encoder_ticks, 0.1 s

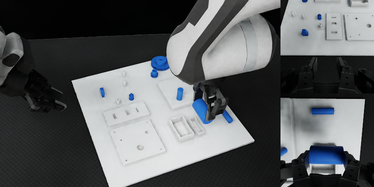R joints 7 4 1 -152 -4 156 39, 420 -189 91, 0 -2 -100, -95 -31 1, 54. L joints 31 7 -30 -149 -73 143 93, 444 168 108, 20 -61 -76, -95 -31 1, 34. Camera -119 -2 700, 70 -4 -72, -5 -100 0
2131,2094,2062,321,2007,3821,2490,54,2398,2130,1710,357,1217,3680,3112,34

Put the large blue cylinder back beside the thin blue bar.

2114,2140,2059,336,2034,3853,2442,14,2398,2130,1710,357,1217,3680,3112,34
